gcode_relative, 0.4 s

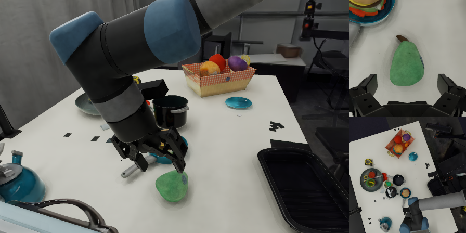R 612 60 84, -34 -17 -93, -93 20 30, 82. Camera 507 404 403, 19 -85 -49, -98 -21 -1

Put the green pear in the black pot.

G91 G1 X-7.5 Y-3.3 Z-20.6 A0.0 B0.0 C0.0 S81.5
